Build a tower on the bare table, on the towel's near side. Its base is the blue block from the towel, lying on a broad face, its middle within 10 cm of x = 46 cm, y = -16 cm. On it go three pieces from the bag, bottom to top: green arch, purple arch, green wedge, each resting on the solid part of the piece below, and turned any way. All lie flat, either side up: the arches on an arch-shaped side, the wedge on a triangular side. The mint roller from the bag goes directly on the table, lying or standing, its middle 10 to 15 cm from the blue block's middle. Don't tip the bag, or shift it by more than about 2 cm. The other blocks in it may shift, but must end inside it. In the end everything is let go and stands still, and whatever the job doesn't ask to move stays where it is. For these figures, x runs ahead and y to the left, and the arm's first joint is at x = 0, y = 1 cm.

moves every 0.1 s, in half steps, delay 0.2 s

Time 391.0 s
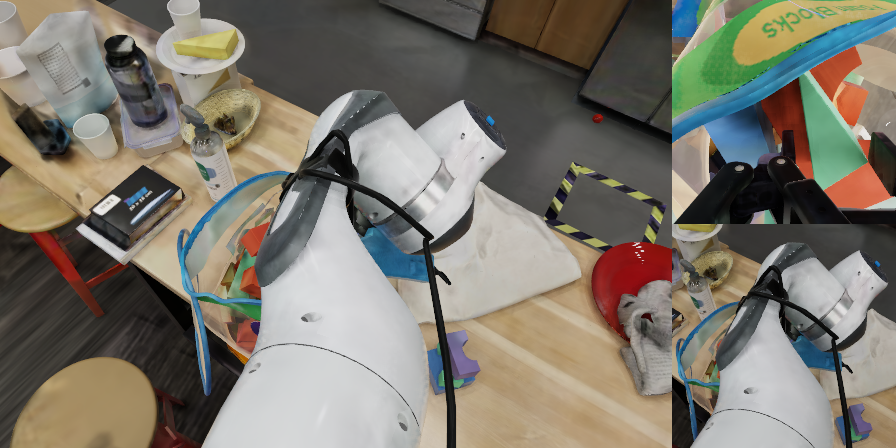C556 R488657339441581499421442483053e484578231

R492498498502498502460
R496496499502498502460
R500496500502500502460
R502482500502500500466
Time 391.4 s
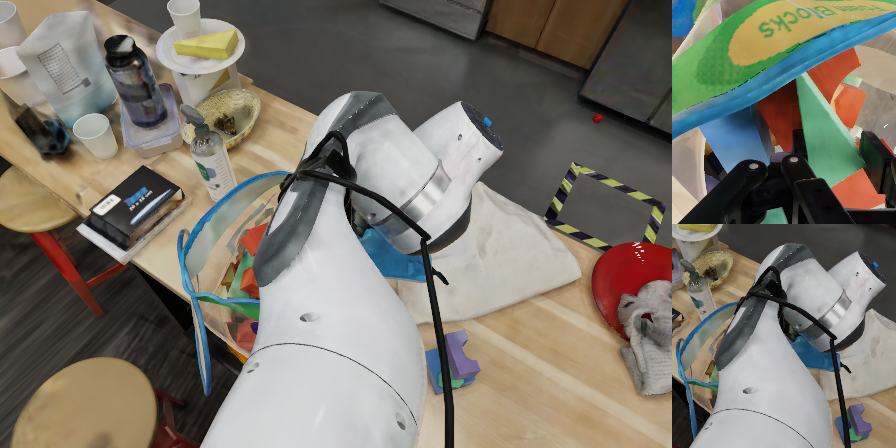C556 R486657339441580498421441481037e484578230

R502468498500500500466
R502454498500500500466
R500444500
R500444500
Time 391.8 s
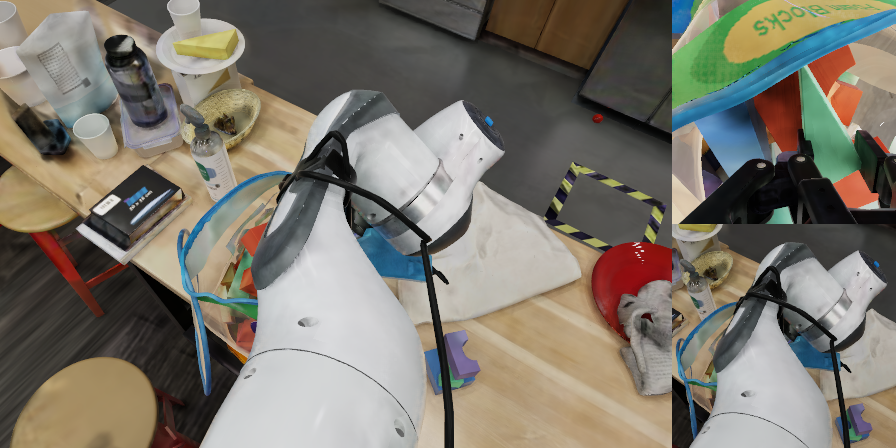C556 R486656339441580500421442481034e483578230

R502448502
R502464502493500503467
R501476504493502503467
R501486504493502503467
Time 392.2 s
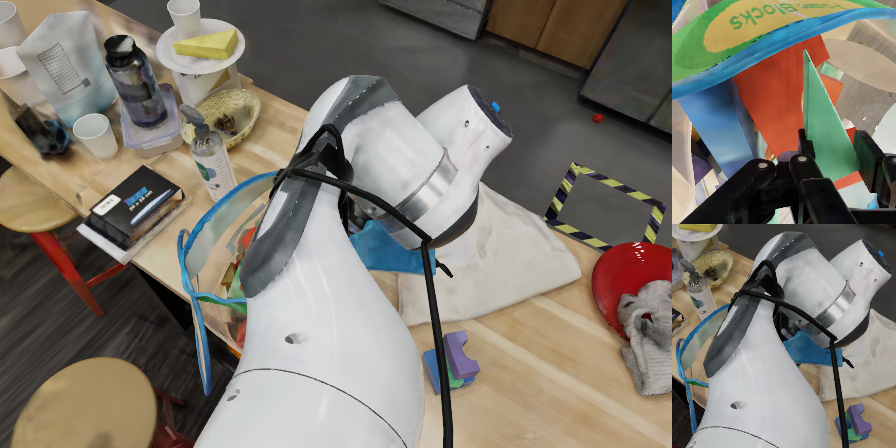C556 R486650338441581501421442479033e482577228

R501488504493502503490
R501490504493502503490
R501490504493502503490
R501490504494500501490
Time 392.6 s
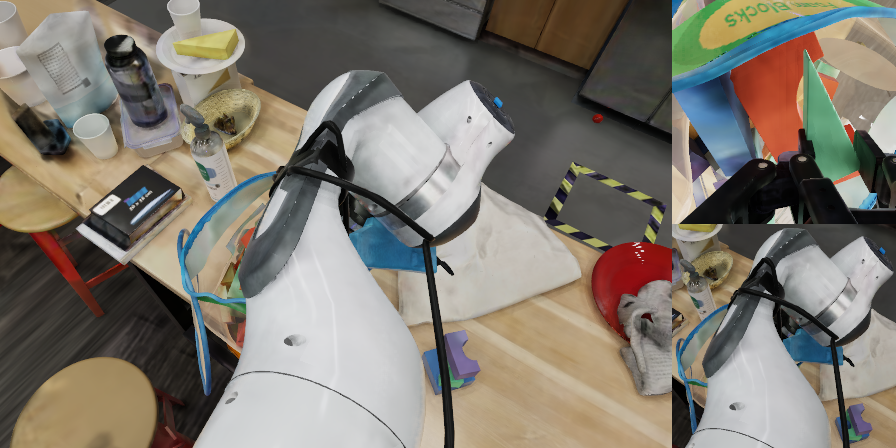C556 R486648338441581501421442479033e482577227

R503494507
R503500507
R503504505
R504506503
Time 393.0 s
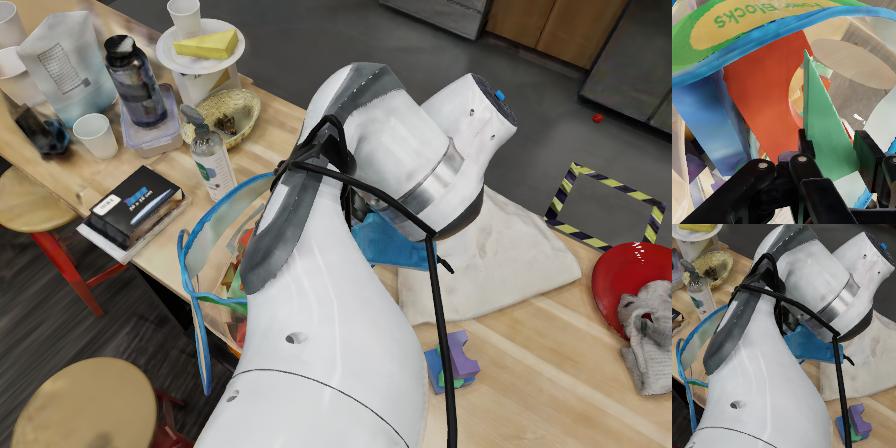C556 R486647338440580500422441481033e483577228

R504504499
R503502496
R503500496
R503500496
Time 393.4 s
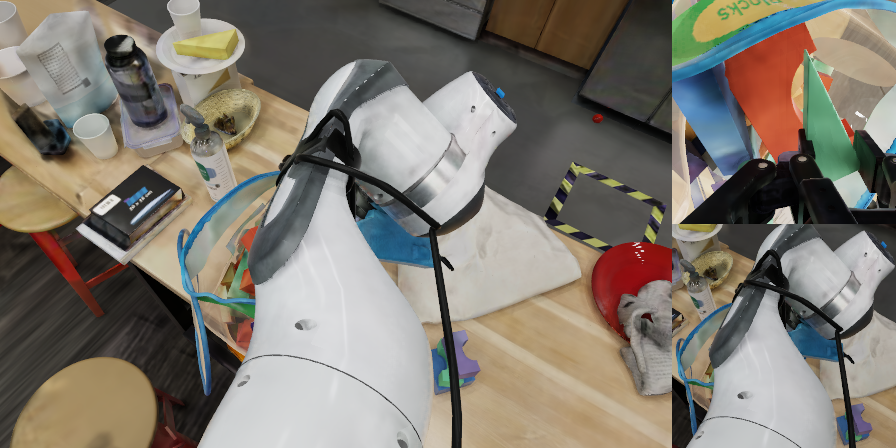C556 R486647339439580499422440481033e484578230

R503500496
R503500495
R501500496
hold
hold
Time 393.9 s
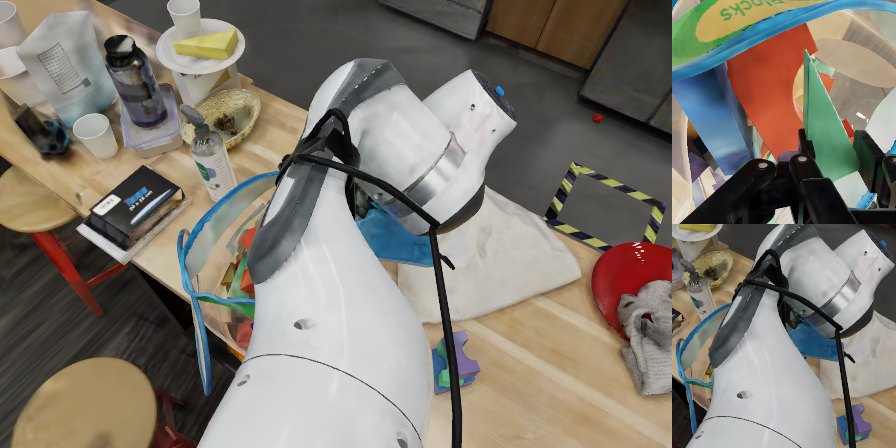C556 R487647339440580498422441481033e484578230

hold
R509478494500502498490
R519456490501504496490
R545456481500510490490
R569466474499514485490
R583480466497516483490
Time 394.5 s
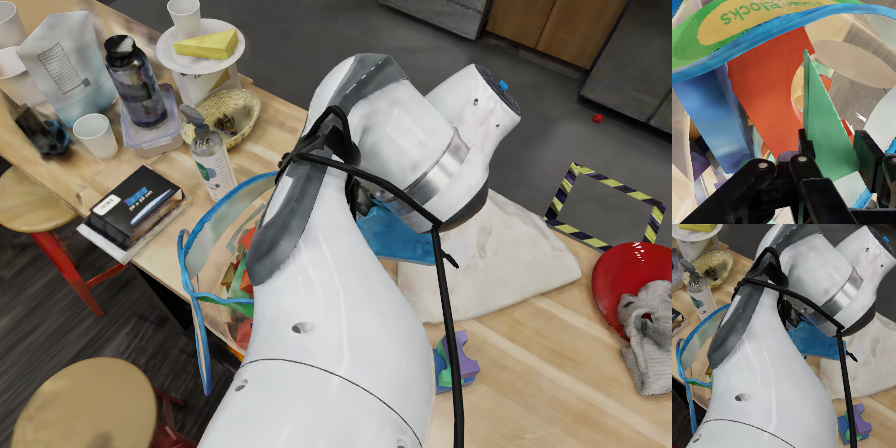C556 R488645338441581498421442481032e484578229

R589492464497518483490
R591500464497518483490
R589506464498518481490
R587516465498520479490
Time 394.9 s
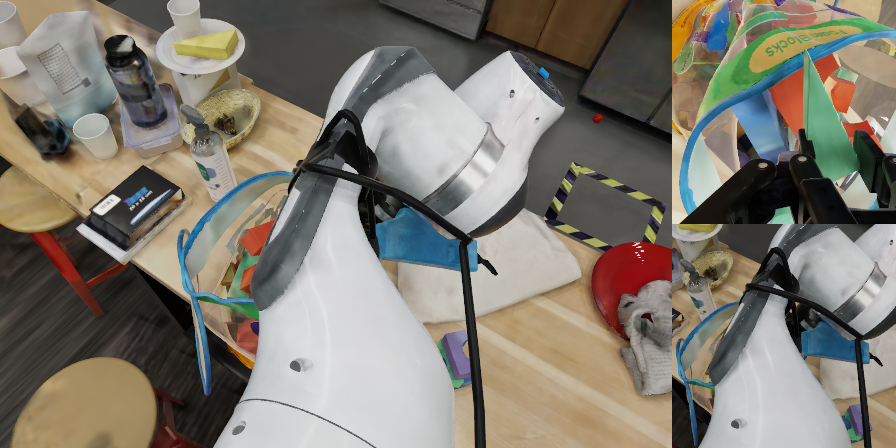C556 R501641334449586502414450488032e483577225

R585526467498520479490
R584536469501522478490
R582550468501522478490
R578560469501522478490
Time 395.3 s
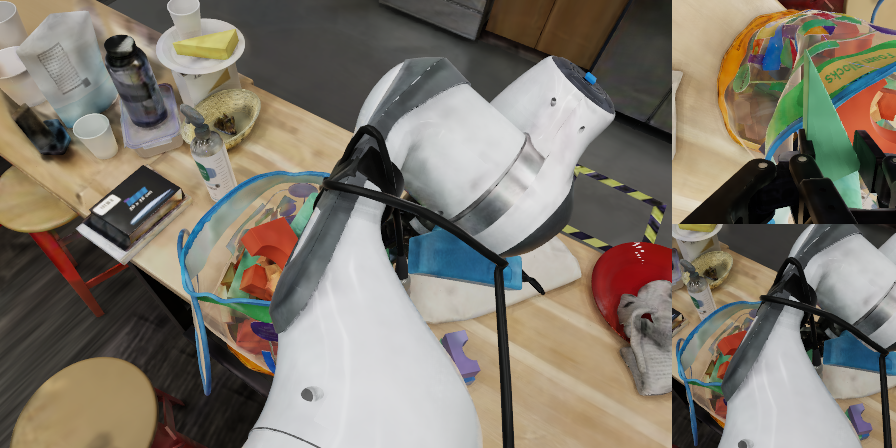C556 R515642329459591503409459497032e482577223

R574564469501520478490
R568572469501520476490
R566576469501520476490
R562580468501520476490
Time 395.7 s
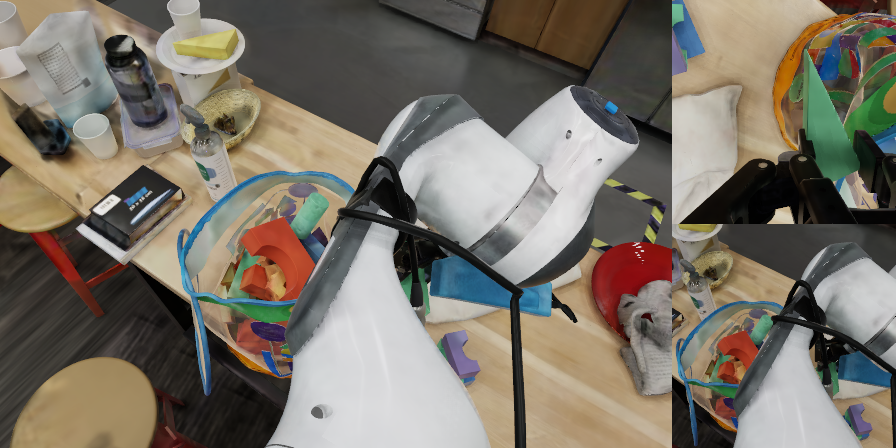C556 R527649325469595505405469507032e481577221

R560582470501520478490
R558584469501520478490
R556586469501520478490
R554588468501518478490
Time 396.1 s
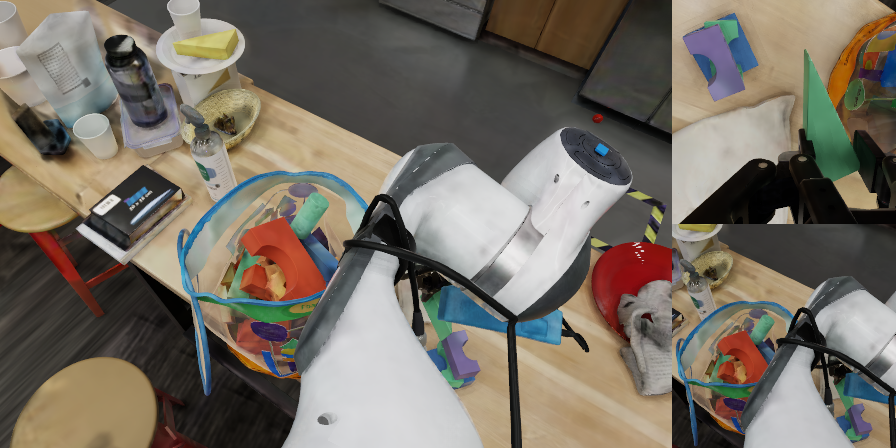C556 R538659321481598506403480516032e481577220

R551588470501518478490
R547582473500516480490
R533562480501512484490
R521558486502508488490
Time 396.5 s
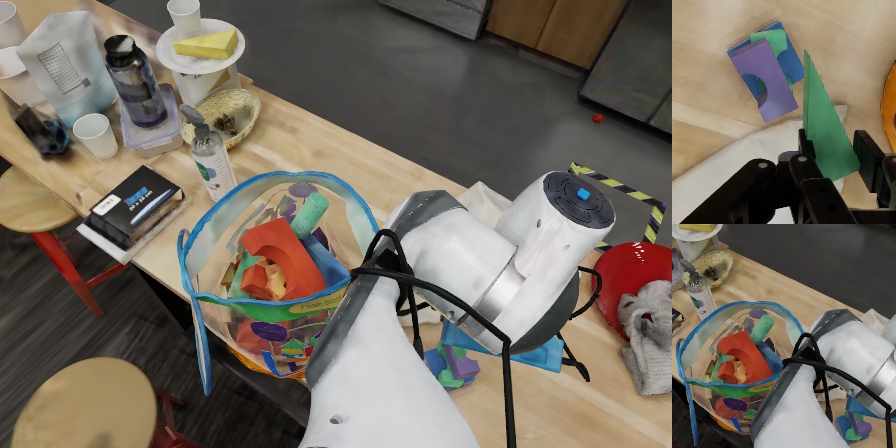C556 R547671318491599506404490525032e480577220

R514556491502506492490
R509556494502504492490
R509554494499504494490
R509550496499502494490
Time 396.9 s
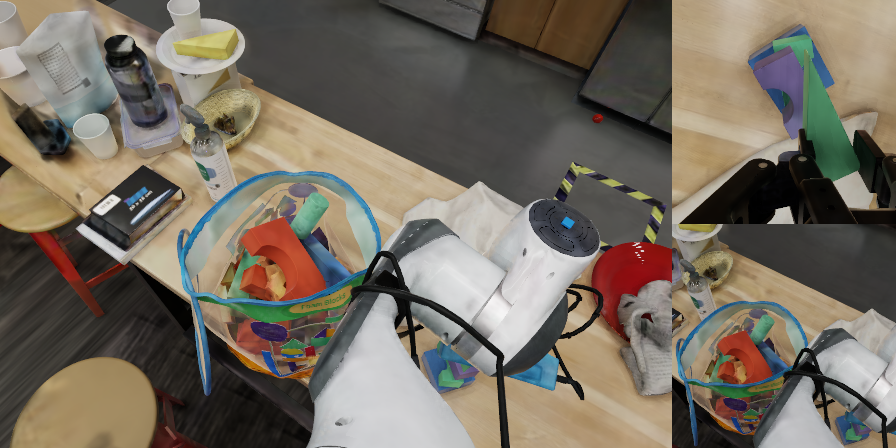C556 R550677316496600507404494529032e481577220

R509538498
R507534497
R505532497
R505534497
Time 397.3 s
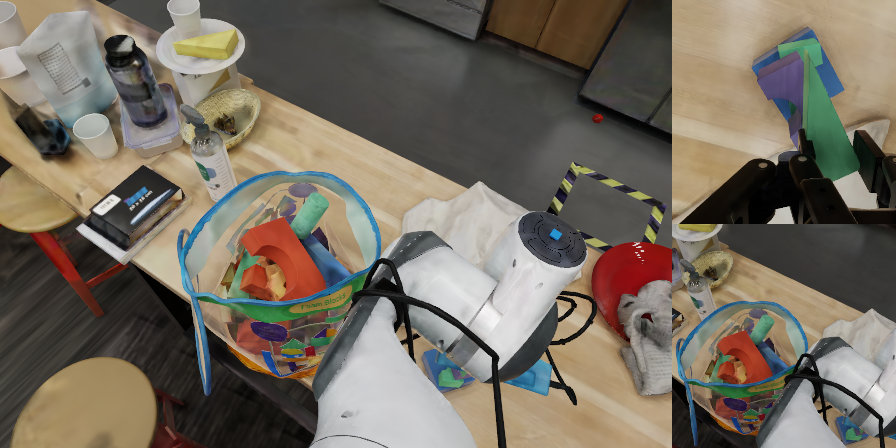C556 R551682315498600506405496530032e482577222

R505536497
R505536497
R504530499
R504524499
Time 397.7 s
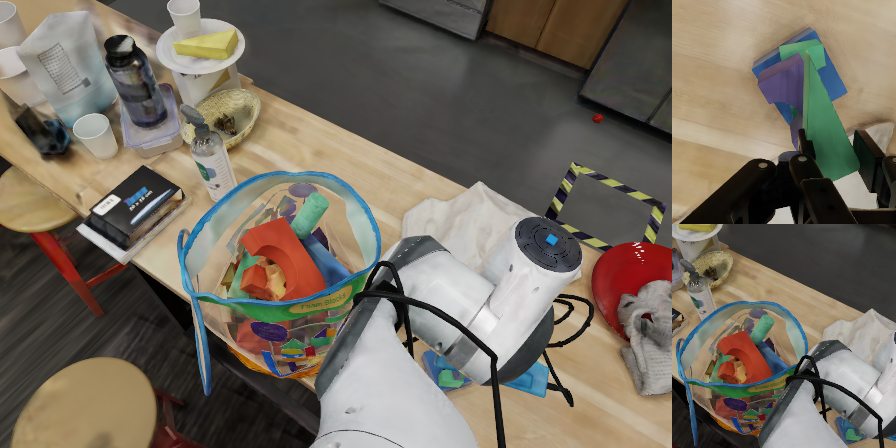C556 R551685315498600506405496530032e482577222

R502520498
R503518496
R503516496
R503514496
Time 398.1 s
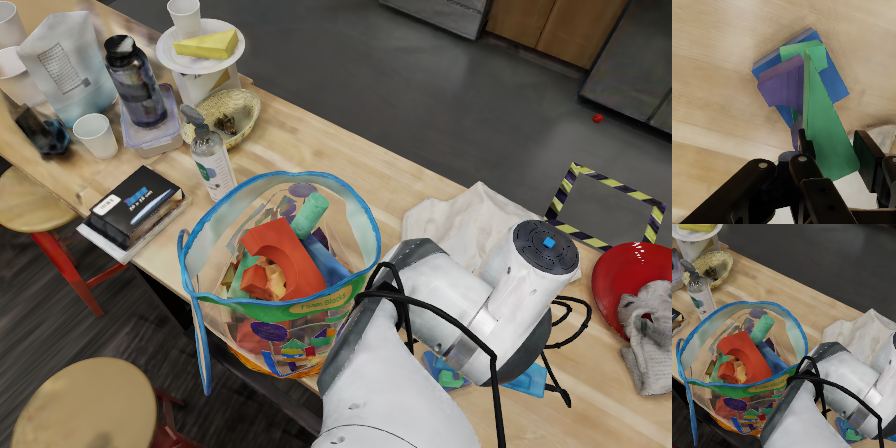C556 R551686315498600506405496530032e483577223

R503510496
R502506498
hold
hold
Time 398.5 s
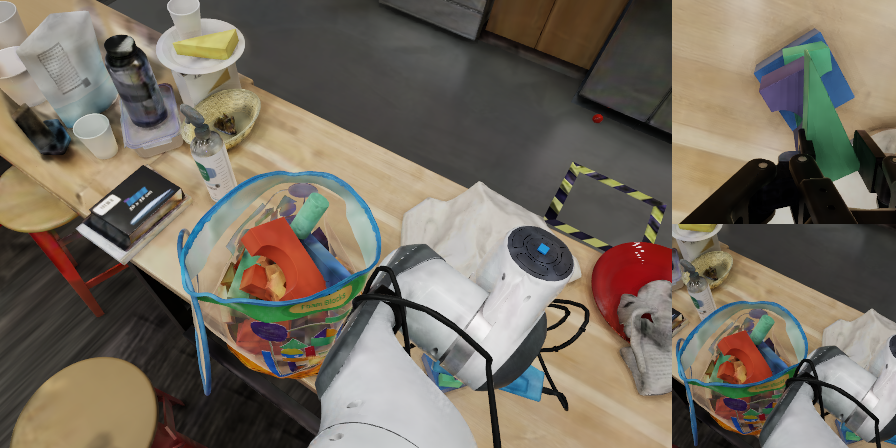C556 R551688315499600507405497530032e482577223

hold
R500498500500500500519
R500498500500500500519
R500476500500500500519
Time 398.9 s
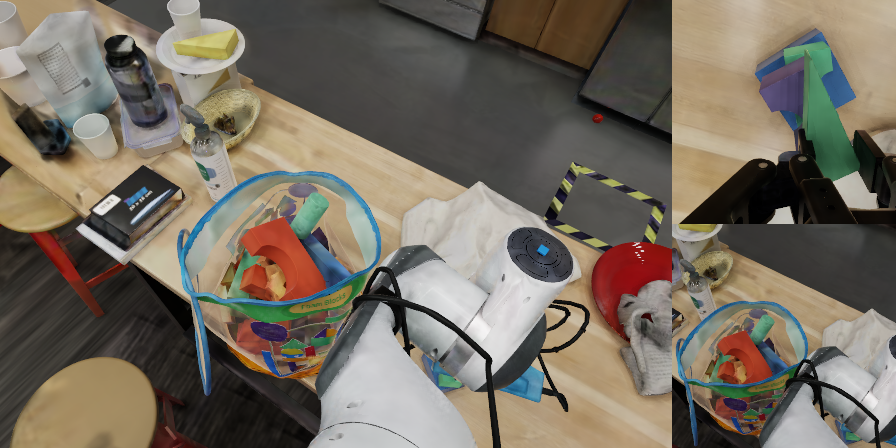C556 R551688315500600507405498530032e482577223

R500452500500500500513
R498412502
R496378499
R474360509502508500500
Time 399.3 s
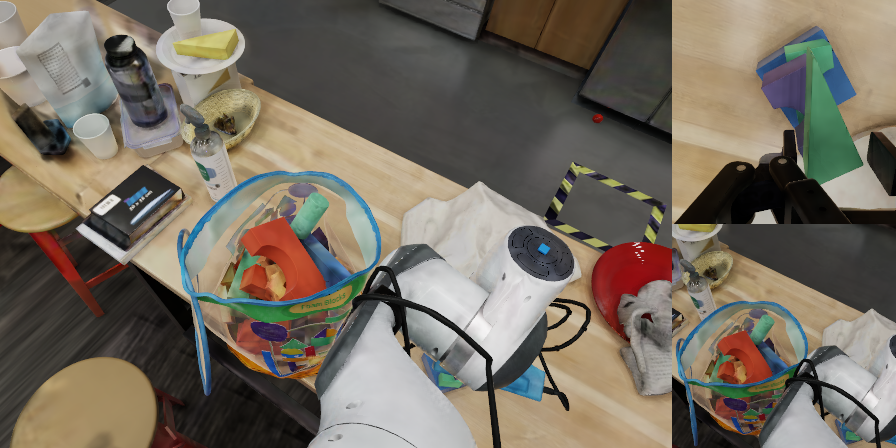C556 R552686315500600507405498530051e482577223

R453358521506514501500
R421372536508520500500
R398388550510526500500
R391410553512526501500
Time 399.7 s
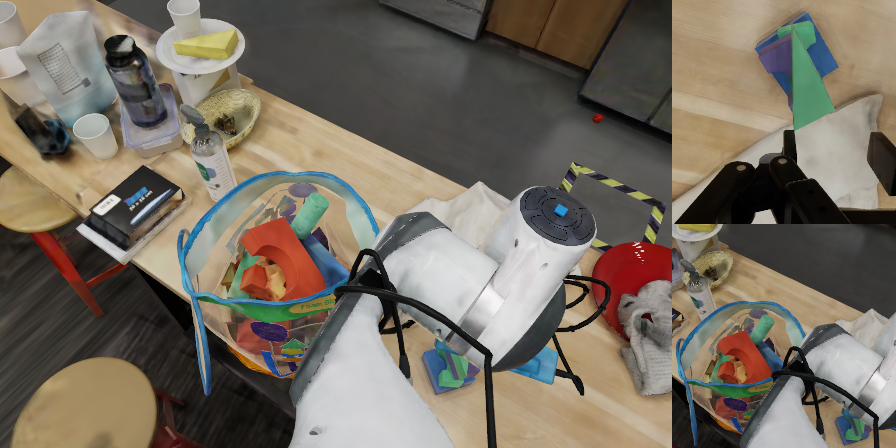C556 R550669318502600510406499534051e477577218

R394426549512524502500
R401438545511522504500
R429454528509516508500
R428460530509516508500
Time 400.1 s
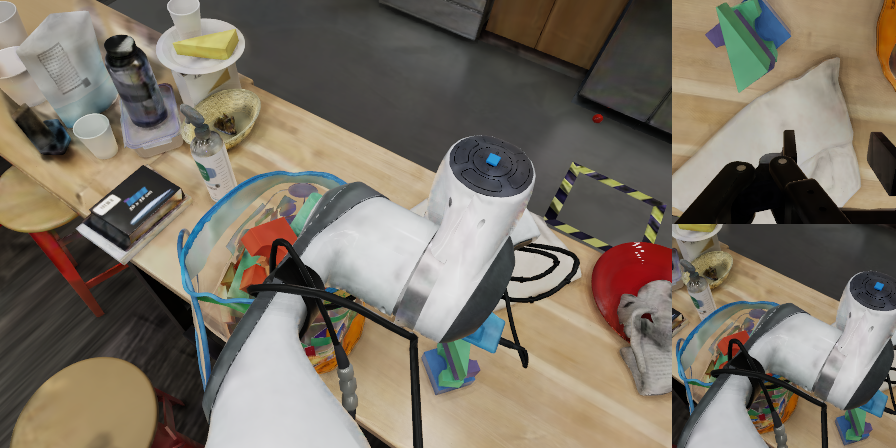C556 R537657326508599515411501546051e471578214

R425460535509516508500
R413458545511518506500
R427464536509514506500
R423464537509514504500
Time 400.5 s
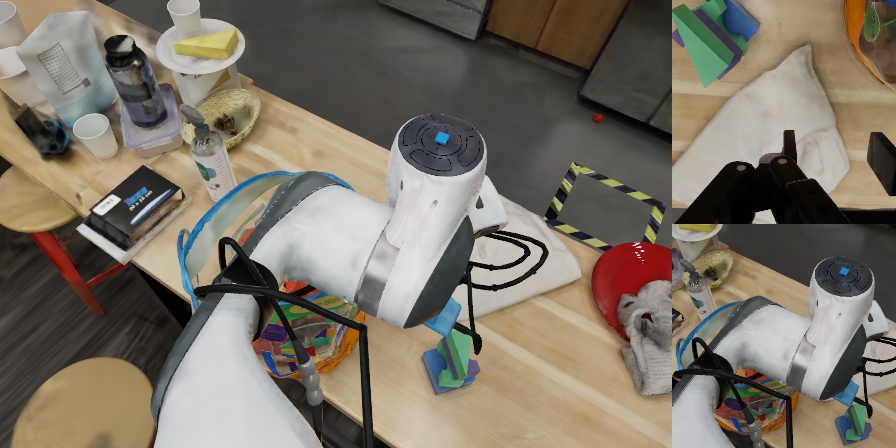C556 R528652331510598517416499553051e468578212

R422464541511516504500
R412462549513518505500
R429468538509514504500
R426470540509514504500
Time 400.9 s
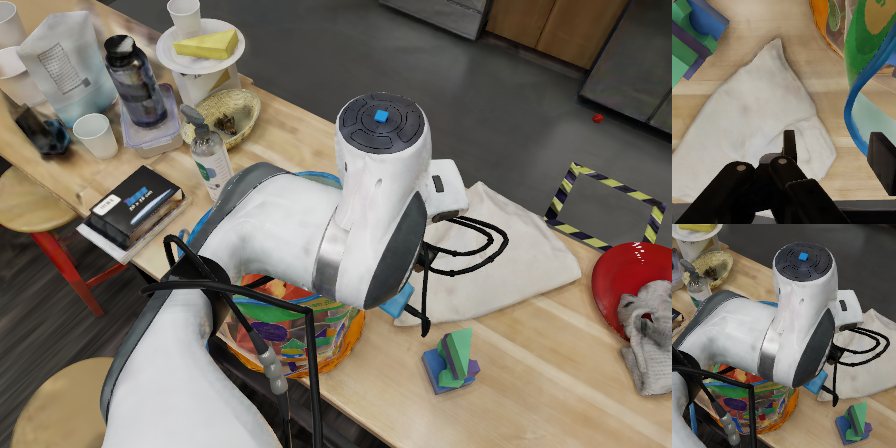C556 R519649337513597520420498560051e466579212

R426470542511516504500
R418470550512518502500
R435474537509514504500
R433474539508514502500
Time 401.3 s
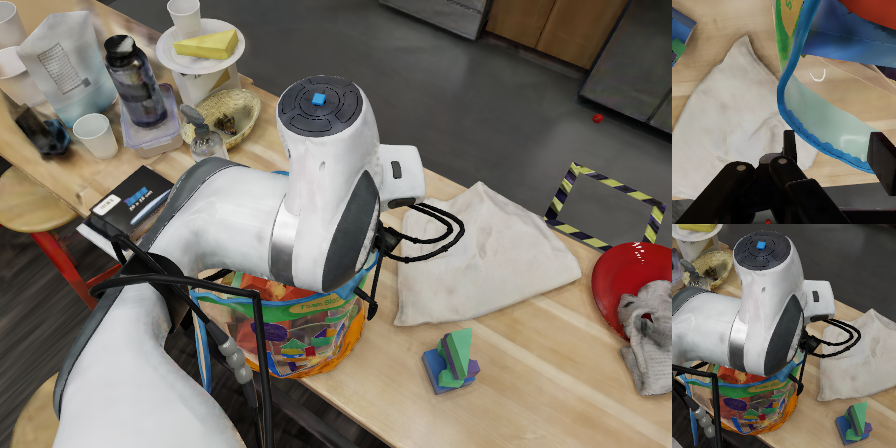C556 R509646343516596523425496566051e464579212

R434474543508516502500
R428474550508518500500
R444478543506514499500
R456492544506512501500
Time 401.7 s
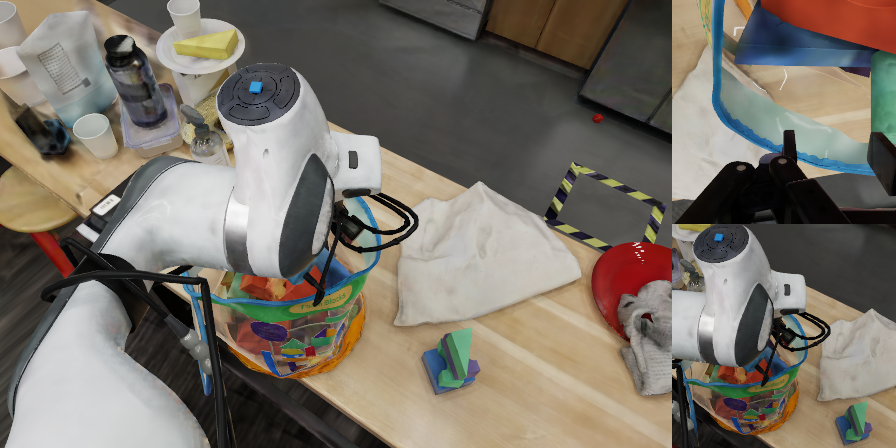C556 R498644348518595527431493572051e462579213

R471504543504510501500
R477510542504508501500
R479512541504508503500
R480508535504506503500
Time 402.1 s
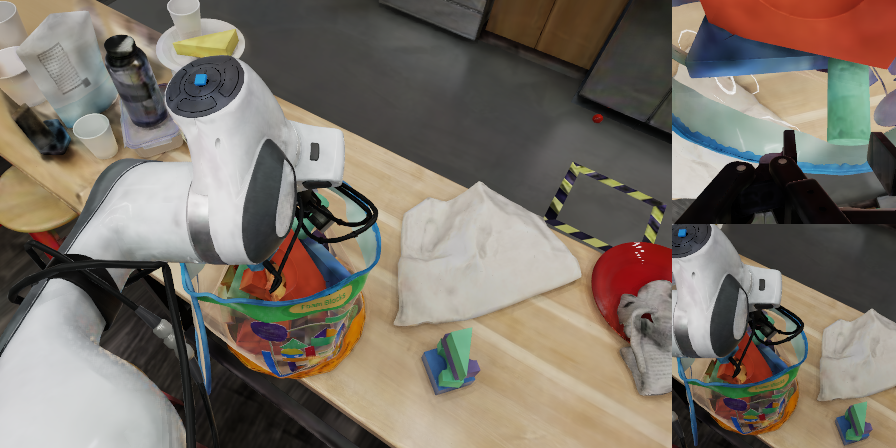C556 R491644353521594529435491576051e462579215

R486500528
R493500523
R498500518
R501504516
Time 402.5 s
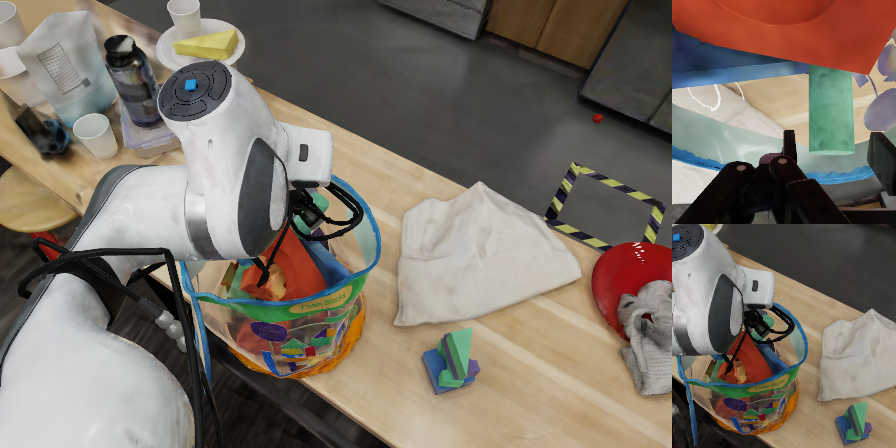C556 R488647357522593529438490578051e463579218

R501506516
R501508515
R499504512
R498500510
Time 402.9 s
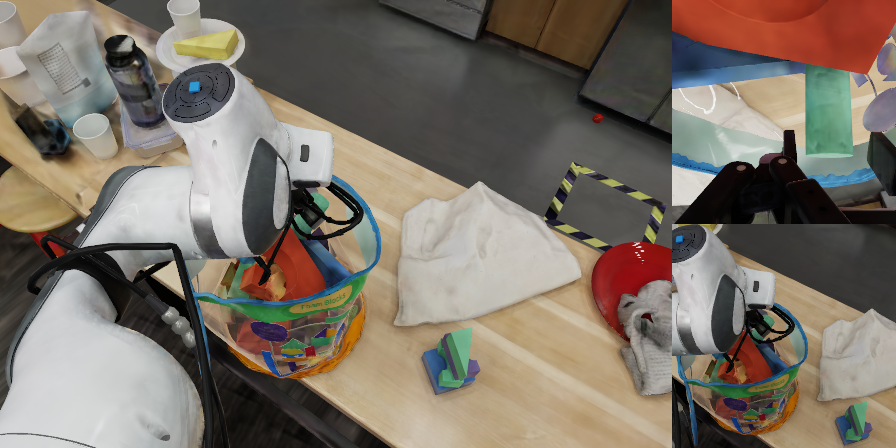C556 R488649358521593530438490578051e464579219

R498496508
R497494505
R497492505
R497492505
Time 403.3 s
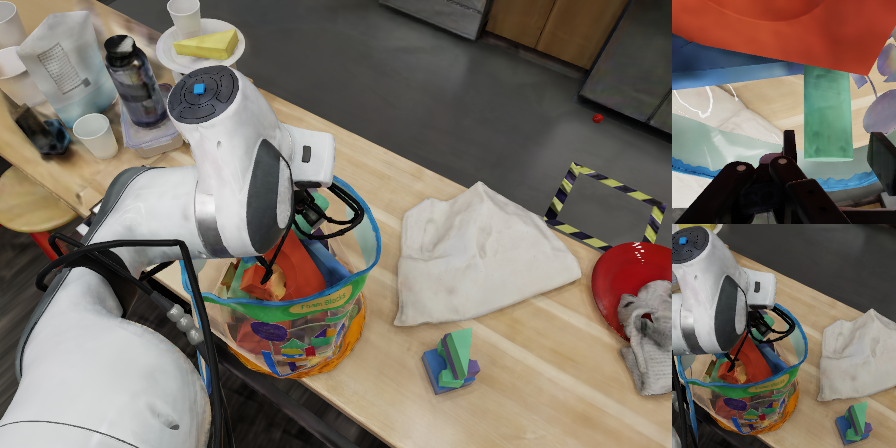C556 R488650359521593530438489578051e464579220

R499492504
R499494504
R500496502
hold
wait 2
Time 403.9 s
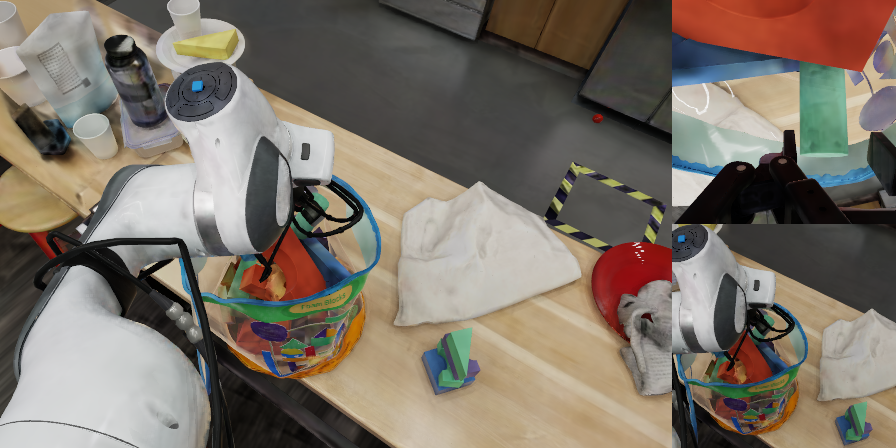C556 R488649360521593530438489578051e464579221

hold
hold
hold
R502512500498504500500
R503522505
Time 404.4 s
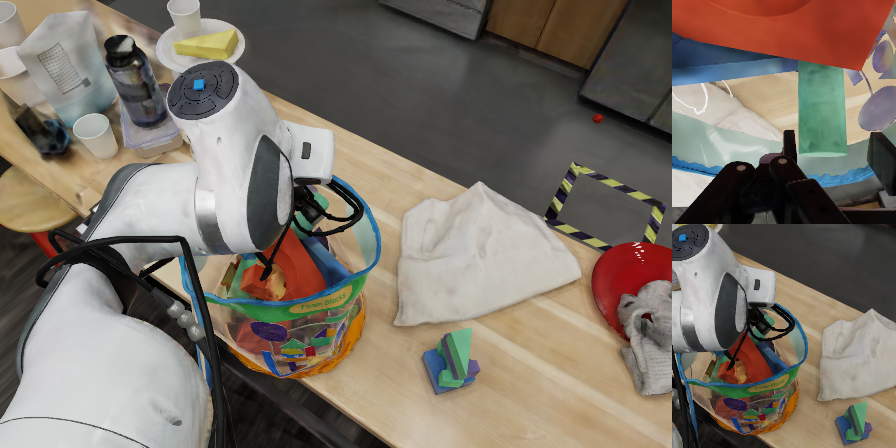C556 R488649360521593530438489578051e465579221

R506532509
R508538512
R507534514
R505530513
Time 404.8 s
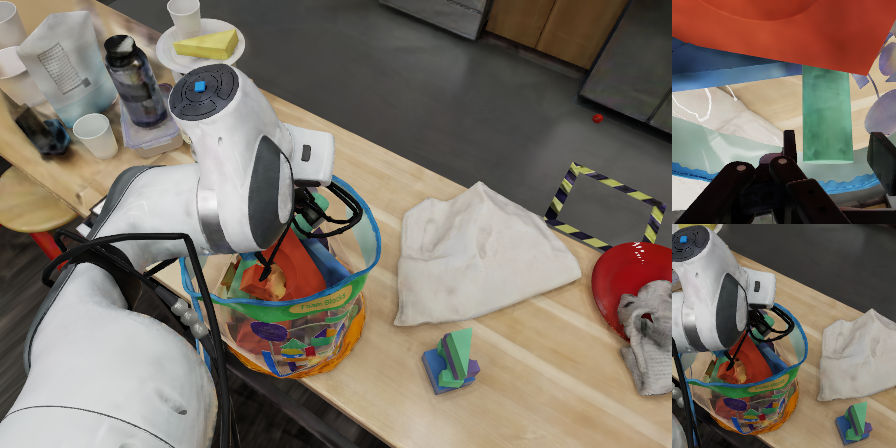C556 R489652360522594528439490579051e466578222

R504522511
R502516509
R501512506
R499508504
